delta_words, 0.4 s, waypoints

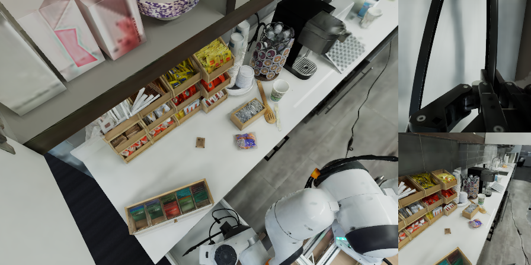R 95 1117 -65, 3 100 -3, 67 -5 -74, 10. Camera 1037, 0 90 44, 100 0 0

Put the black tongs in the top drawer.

R left 63 down 47 away 55 tipaway 2 cw 1 tipleft 2 close 10
